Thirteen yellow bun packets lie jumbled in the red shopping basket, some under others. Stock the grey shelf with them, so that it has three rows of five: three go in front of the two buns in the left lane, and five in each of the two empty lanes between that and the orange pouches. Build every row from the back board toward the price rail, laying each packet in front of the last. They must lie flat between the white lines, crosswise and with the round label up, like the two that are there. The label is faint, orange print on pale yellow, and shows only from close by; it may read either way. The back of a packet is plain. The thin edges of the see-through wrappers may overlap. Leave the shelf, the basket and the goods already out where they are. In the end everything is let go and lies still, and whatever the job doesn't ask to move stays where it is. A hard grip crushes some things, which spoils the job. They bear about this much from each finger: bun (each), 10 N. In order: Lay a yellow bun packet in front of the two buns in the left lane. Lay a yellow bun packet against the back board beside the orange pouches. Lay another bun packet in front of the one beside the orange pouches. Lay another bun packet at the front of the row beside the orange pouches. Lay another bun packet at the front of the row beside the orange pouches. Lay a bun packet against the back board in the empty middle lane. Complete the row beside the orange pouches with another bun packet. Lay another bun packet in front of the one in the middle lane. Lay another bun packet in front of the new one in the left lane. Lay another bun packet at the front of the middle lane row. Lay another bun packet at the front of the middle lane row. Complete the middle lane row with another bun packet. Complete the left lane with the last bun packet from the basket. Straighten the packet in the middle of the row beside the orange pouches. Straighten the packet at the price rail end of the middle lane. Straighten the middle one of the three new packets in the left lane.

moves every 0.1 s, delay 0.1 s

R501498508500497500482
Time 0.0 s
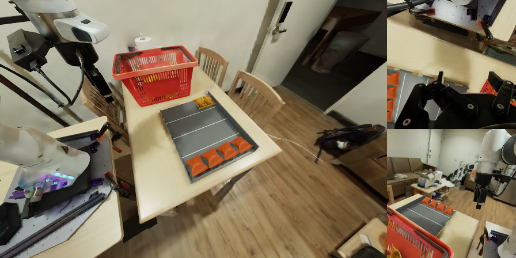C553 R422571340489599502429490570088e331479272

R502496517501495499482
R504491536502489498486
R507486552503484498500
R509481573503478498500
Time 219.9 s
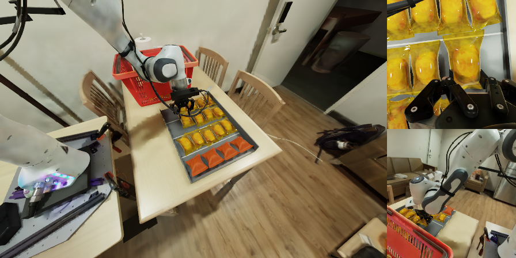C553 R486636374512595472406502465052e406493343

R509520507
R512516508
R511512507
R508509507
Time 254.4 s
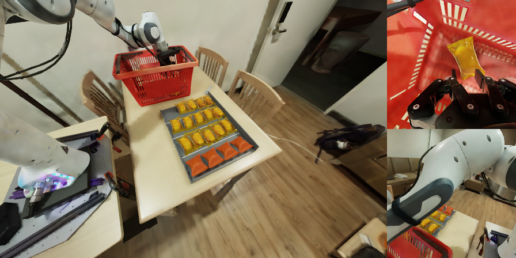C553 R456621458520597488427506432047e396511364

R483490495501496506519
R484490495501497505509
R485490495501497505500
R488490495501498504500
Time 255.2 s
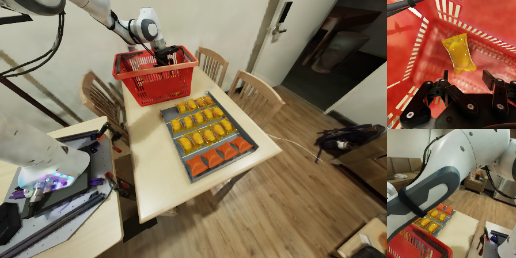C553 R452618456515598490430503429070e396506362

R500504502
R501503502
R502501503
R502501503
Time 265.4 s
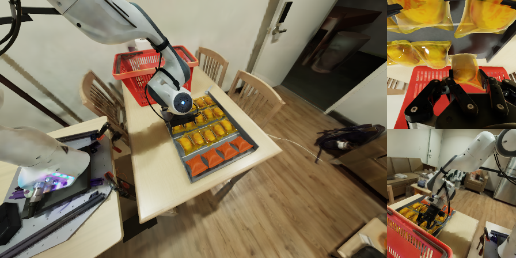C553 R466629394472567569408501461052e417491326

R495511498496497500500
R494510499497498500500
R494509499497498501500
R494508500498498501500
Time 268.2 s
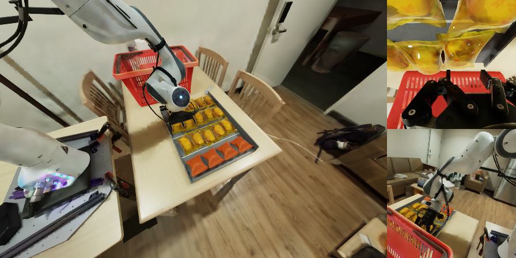C553 R461634398469571563410499457062e416492331

R505489502502502500500
R503491501
R500493501
R498495500
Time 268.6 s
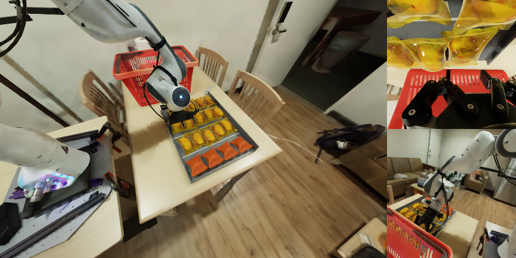C553 R463632398471570565409500459062e416492330

R497497500
R497492496
R499487492
R502473485
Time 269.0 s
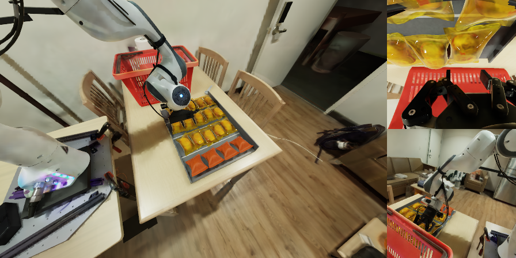C553 R463630399471570566409501459062e415491329

R503461479
R511447473493498498518
R518436470486498495518
R526428473477498490514
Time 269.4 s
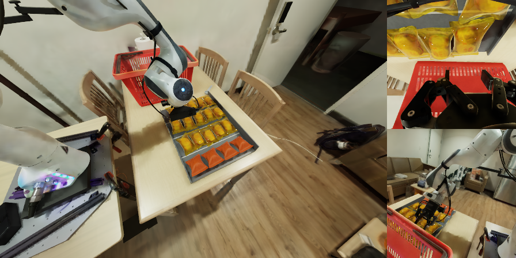C553 R468620395473571564408501460070e411486325

R530425478471498487505
R535426483467498484500
R539429487466498483500
R543435487466499484500
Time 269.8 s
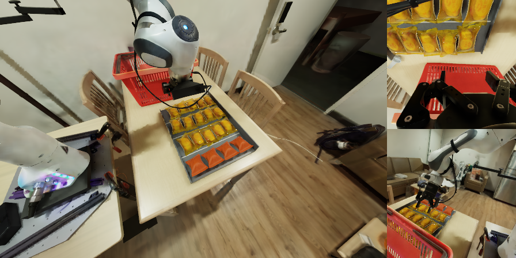C553 R476600388479586546410500457080e399477320

R545440486466499485500
R542450486470500487500
R540457487473500489500
R529475490481500493500
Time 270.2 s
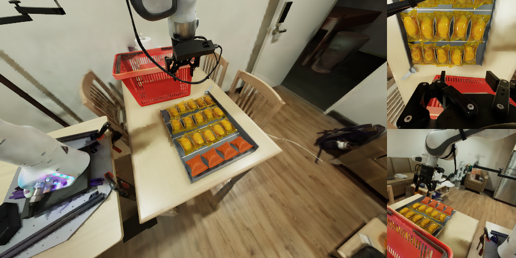C553 R488578385495599514411502455080e393474318

R520490493487500496500
R514503495491500499500
R511509496493500500500
R510509497494500500500
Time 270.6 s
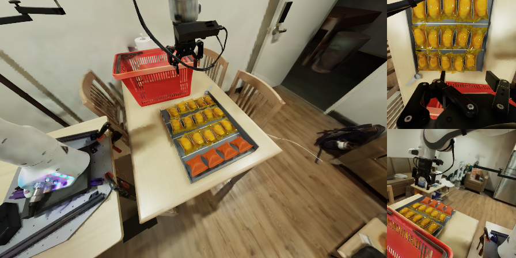C553 R492571384500600505411502455080e393474320

R509507497494500499500
R508504499496500499500
R505502500
R502500500
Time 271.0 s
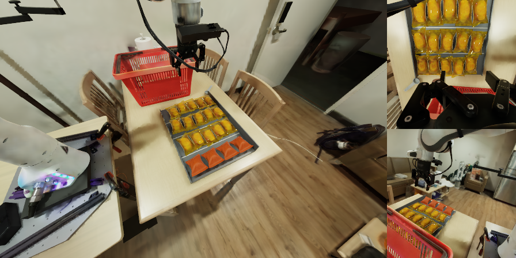C553 R494573383500600500411500455080e395475322

hold
hold
hold
hold
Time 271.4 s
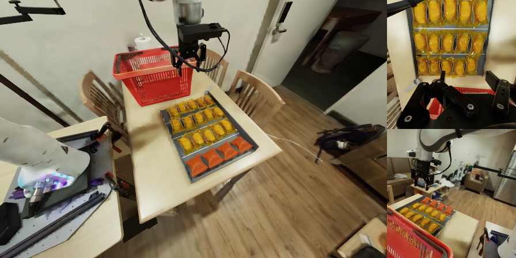C553 R494574383500600500411500455080e395476322

R498500500
R498500500
R498500500
R498500500
R498500500
R501505496500500500479
R504511492500500500479
R510523484500500500483
R516534477500500500493
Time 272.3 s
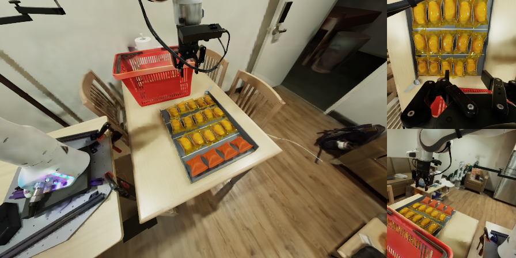C553 R494574382500600499410499456062e396476323

R526548469
R532559464
R535567460
R536571460503498500500
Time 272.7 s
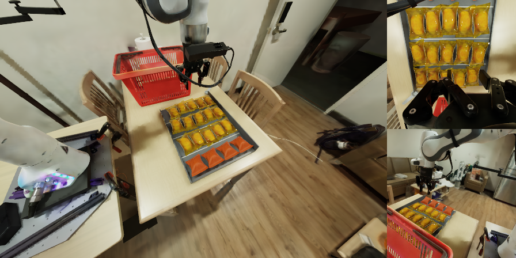C553 R500586372500600497410499457059e400478323

R537572460503499500500
R538571460503499500500
R538569462503499499500
R538566464503498499500
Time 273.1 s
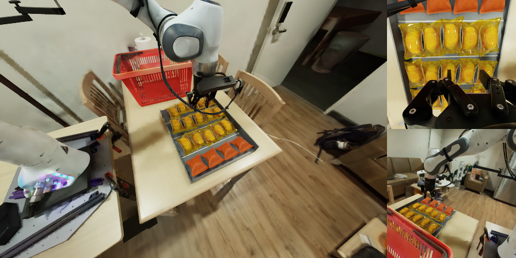C553 R509606358499600497410498457059e409485326

R536558470503498499500
R534551475503498499500
R526534488503498499500
R519520498503498499500
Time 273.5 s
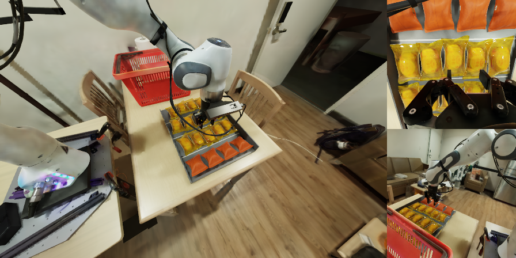C553 R516622347499600497410497457059e418493327

R513509506504499498500
R510504509504499498500e507505495
R508503508504499499500
R507503505503499499500
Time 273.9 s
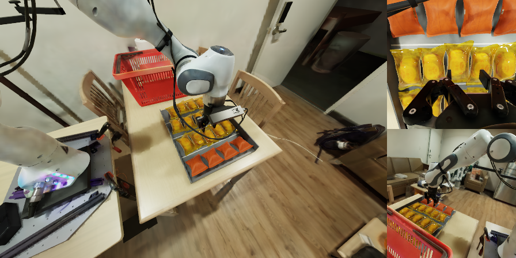C553 R519625346499600497410498457059e421496327

R506503501
R505504500
R502504501
R501503502
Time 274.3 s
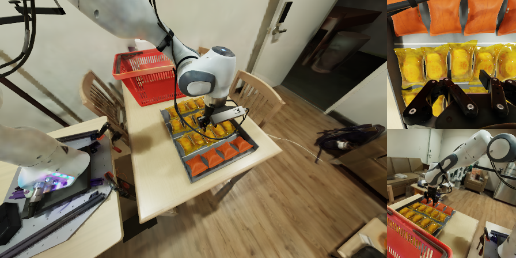C553 R520625347500600499410500457059e422496326

R500502502
hold
hold
hold
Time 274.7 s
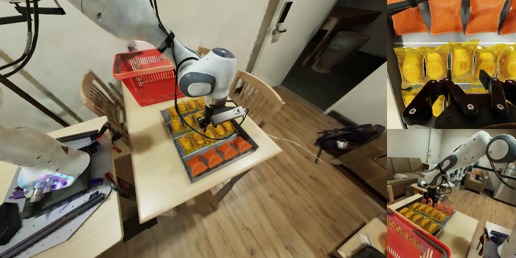C553 R520626347500600499410500456059e423497326

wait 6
R500506498
R500513498
R500522497
R501529497
R501530497
R502528499
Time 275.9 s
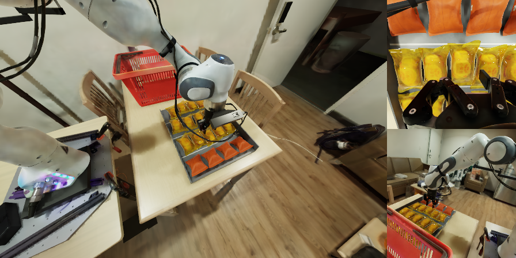C553 R520630347500600499410500456059e424499327

R502525501
R503523502
R503522502
R503522502
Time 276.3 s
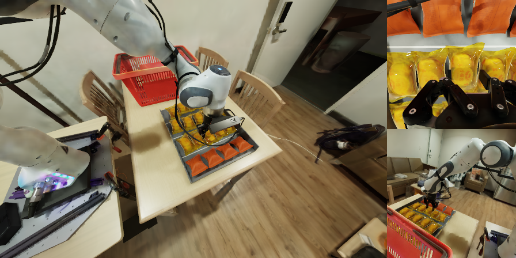C553 R520639346500600499410499456059e427503328

R503516502
R501512501
R500510500501499501494
R499509500501499501494
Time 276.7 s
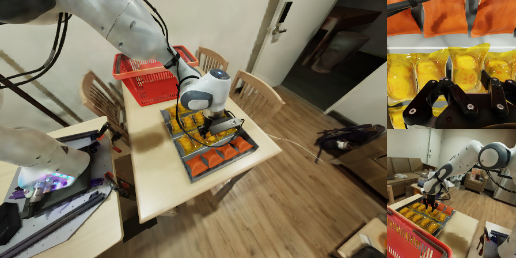C553 R521641347501600499410500456058e428505329

R499508500
R500506500
R500505500
R499504500
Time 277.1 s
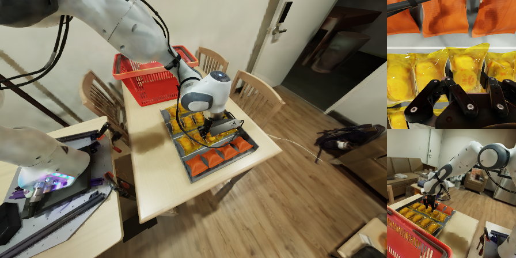C553 R521642347500600500410500456053e429506328

R499503500
R499502500
hold
hold
